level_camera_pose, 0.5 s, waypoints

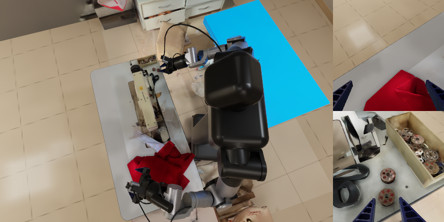R -51 1095 646, -81 58 9, 12 0 99, 35. L -183 921 -118, -77 59 24, 31 2 95, 103. Camera 1123, 0 96 27, 100 0 0
R487774411419558509512500599035 L454730221423559524531502595103

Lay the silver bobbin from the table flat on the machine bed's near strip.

R484778412419558509511500599036
